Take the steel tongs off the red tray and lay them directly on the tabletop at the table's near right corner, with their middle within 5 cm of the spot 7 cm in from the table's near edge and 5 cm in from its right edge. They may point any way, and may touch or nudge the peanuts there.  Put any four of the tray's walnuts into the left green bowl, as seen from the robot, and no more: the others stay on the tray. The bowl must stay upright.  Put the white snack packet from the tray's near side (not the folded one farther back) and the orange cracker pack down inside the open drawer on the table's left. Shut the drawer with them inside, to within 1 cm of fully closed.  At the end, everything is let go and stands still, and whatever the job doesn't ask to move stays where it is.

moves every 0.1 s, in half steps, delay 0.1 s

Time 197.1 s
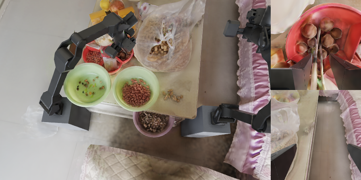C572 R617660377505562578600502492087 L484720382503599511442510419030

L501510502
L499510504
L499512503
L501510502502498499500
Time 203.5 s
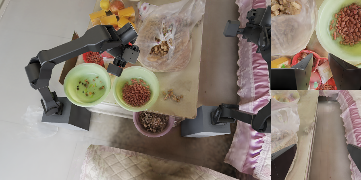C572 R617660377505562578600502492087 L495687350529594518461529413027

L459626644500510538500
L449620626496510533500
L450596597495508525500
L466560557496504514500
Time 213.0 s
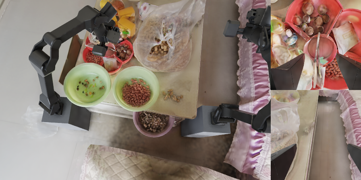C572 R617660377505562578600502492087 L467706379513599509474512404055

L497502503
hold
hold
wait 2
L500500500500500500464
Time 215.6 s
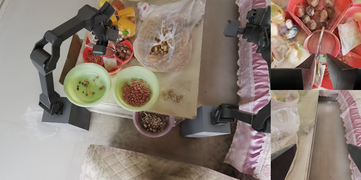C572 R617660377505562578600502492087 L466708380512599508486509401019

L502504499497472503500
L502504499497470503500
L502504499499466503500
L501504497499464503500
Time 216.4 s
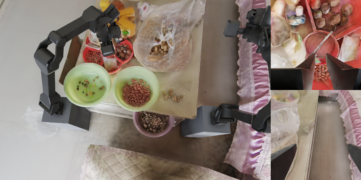C572 R617660377505562578600502492087 L467709380504599510532508406019

L504504499501454502500
L504504499501452502500
L504504499503452501500
L502504499503450501500
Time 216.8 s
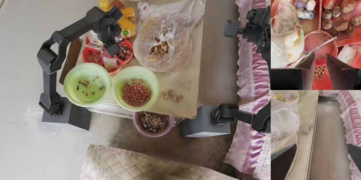C572 R617660377505562578600502492087 L467710380499599511560509421019

L502504499503448501500
L504504499504448501500
L504504499504448501500
L504504499506448500500
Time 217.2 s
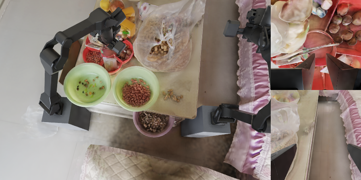C572 R617660377505562578600502492087 L468710380494599513584512447019

L504502501507448502500
L504502501509448501500
L506504498508448499500
L506504498510448499500
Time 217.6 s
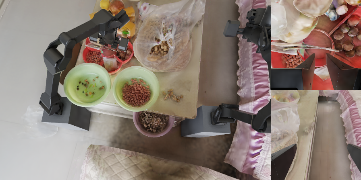C572 R617660377505562578600502492087 L469711380488598515597514481019

L506502498510450499500
L504502499510450499500
L504504499510452497500
L504502499511452496500
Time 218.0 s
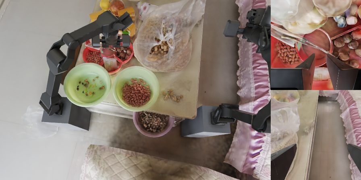C572 R617660377505562578600502492087 L470711379484597517598513516019

L504502501512454498500
L504502499512456498500
L504502499514456498500
L504502501513458496500
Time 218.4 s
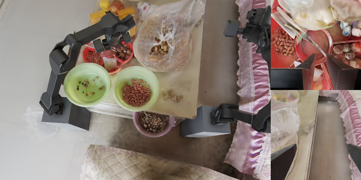C572 R617660377505562578600502492087 L471711379479596520588509547019

L504502501511460496500
L504500501511462496500
L502500499511464496500
L504502499511468496500
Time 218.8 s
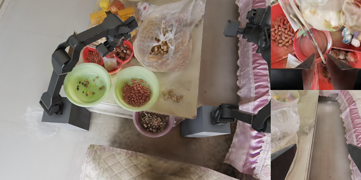C572 R617660377505562578600502492087 L472712379476594523572502569019

L504502499511470496500
L502502499510472499500
L502502499510476497500
L503500501510478497500
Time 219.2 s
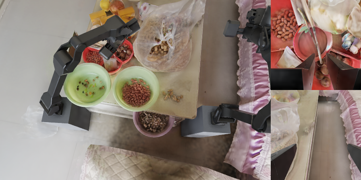C572 R617660377505562578600502492087 L472712379473593525557494582019

L502502499508482498500
L502500499506484498500
L502500499504488499500
L500500500504492499500
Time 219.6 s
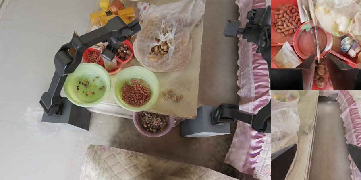C572 R617660377505562578600502492087 L473712379472592526547489588019

L500500500502494499500
hold
hold
hold
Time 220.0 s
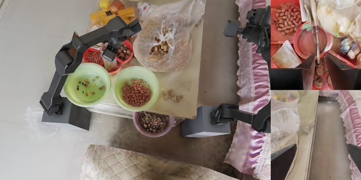C572 R617660377505562578600502492087 L473712379471592526544488589019

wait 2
L500504500
L500508500499500503500
L498510501497498503500
L498510501497498503500
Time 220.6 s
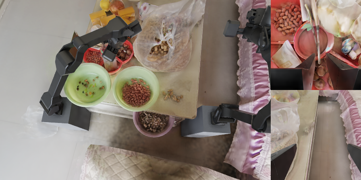C572 R617660377505562578600502492087 L473713379471592526544489589019

L498508501497498503500
L500508500497500503500
L499508503497500503500
L499508503497498503500
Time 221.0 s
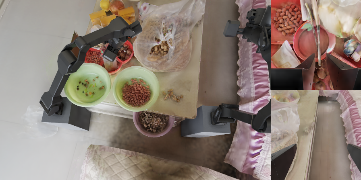C572 R617660377505562578600502492087 L473715379468592523543492590019

L499506503
L500506500
L498508501
L497508503
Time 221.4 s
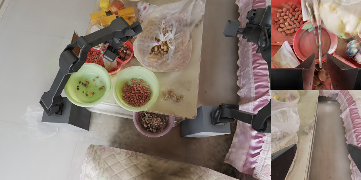C572 R617660377505562578600502492087 L472716379466592522542494590019

L497506503
L497508503
L496510501
L498508501
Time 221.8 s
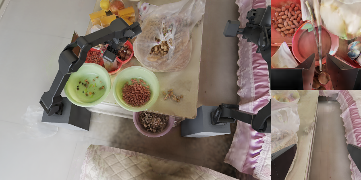C572 R617660377505562578600502492087 L471718379466592522542494591019

L498508501
L497506503
L496508501
L496508501
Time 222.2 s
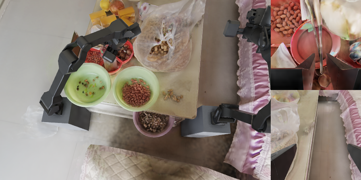C572 R617660377505562578600502492087 L471720380466592522542494591019

L498508501
L497508503
L499506503
hold
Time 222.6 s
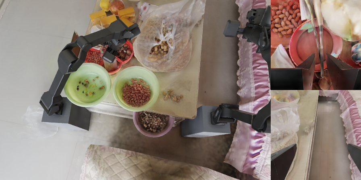C572 R617660377505562578600502492087 L470721380467592522542494591019

hold
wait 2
L500502500498500501494
L500500500498500501494
L498500501500500500491
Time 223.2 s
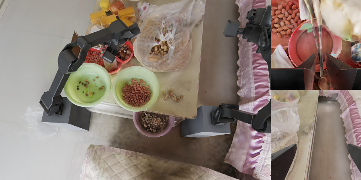C572 R617660377505562578600502492087 L470721380467592522542494591013

L500500500500500500495
L499500498500500500495
L501498502500500500495
L500498500500500500495
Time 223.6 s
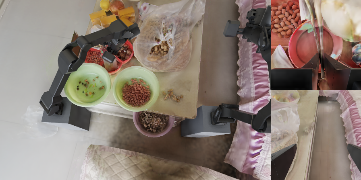C572 R617660377505562578600502492087 L470722380466592521542494591007

L500498500500500500495
L500500500500500500504
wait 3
L500494500
L500488500
L499484498
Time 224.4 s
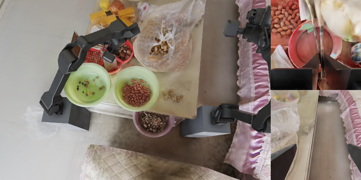C572 R617660377505562578600502492087 L470721380467592521542494591006

L499484498
L499486498
L499484498
L499484496
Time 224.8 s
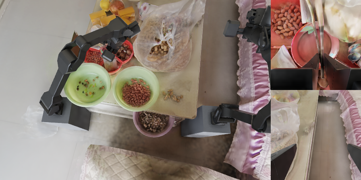C572 R617660377505562578600502492087 L470718380467592521542494591006

L501486496
L499492498
hold
hold
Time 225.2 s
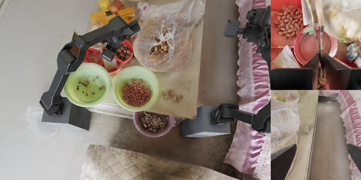C572 R617660377505562578600502492087 L470715380467592521542494590006

hold
L500478487504506494500
L501458477510510491500
L503442465515516487500
L503436459518518486500
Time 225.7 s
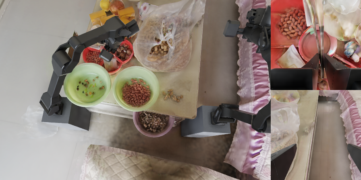C572 R617660377505562578600502492087 L470710377472592527546488588006

L509444457512528492500
L516452459503536497500
L520462460500540500500
L522464459499540503500
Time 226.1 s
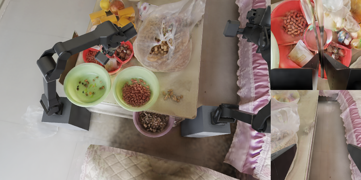C572 R617660377505562578600502492087 L472699369484591537562480576006

L524466458501540502500
L524466458501540502500
L525466460501540502500
L525466460501542502500
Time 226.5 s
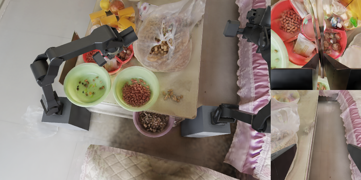C572 R617660377505562578600502492087 L477692361493591540580481557006

L524464458503542501500
L525464460503540501500
L524466458501540502500
L524466458501540502500
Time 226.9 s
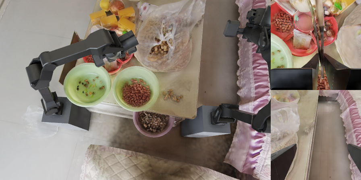C572 R617660377505562578600502492087 L482685353504591541593481531006

L524464458501540502500
L524464458501540502500
L522464459503540503500
L524464458503540503500
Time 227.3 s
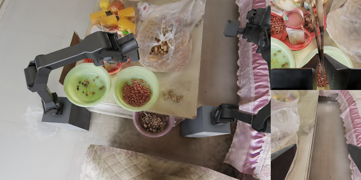C572 R617660377505562578600502492087 L487677345514591539598483505006

L524464458503540501500
L524464456503540501500
L524464456504540501500
L524464458504540501500
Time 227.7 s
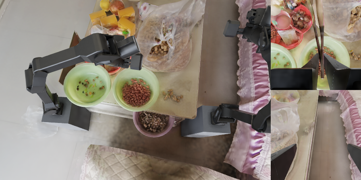C572 R617660377505562578600502492087 L492670336523590536596484477006

L515480474503524501500
L504494492501508502500
hold
hold
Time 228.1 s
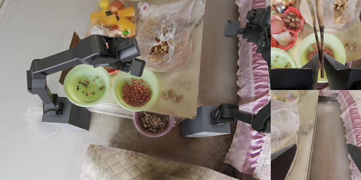C572 R617660377505562578600502492087 L494666332528590533592485463006

hold
hold
L512506498500504500500
L542522493502516499500
L581544484503530501500
